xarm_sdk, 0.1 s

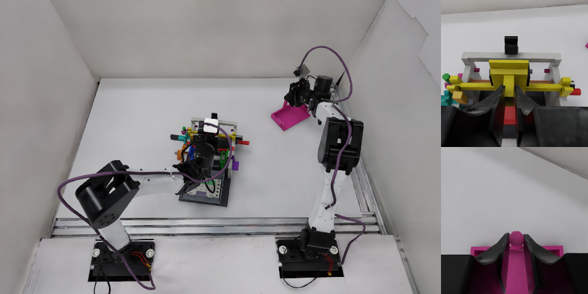R 609 -313 95, 78 48 -41, 52 -85 0, 16. L 372 15 161, 98 -13 -12, -13 -99 0, 12. Camera -170 -14 946, 53 -1 -85, -1 -100 0
right.set_servo_cartesian([609.1, -313.0, 95.0, -179.6, -65.9, 31.2])
right.set_gripper_position(141)
left.set_servo_cartesian([371.9, 15.2, 161.4, -179.6, -82.8, -7.7])
left.set_gripper_position(110)

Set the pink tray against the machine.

right.set_servo_cartesian([609.2, -313.1, 95.0, -179.8, -65.9, 31.3])
right.set_gripper_position(0)
left.set_servo_cartesian([379.4, 13.2, 162.0, -179.5, -70.9, -9.3])
left.set_gripper_position(49)
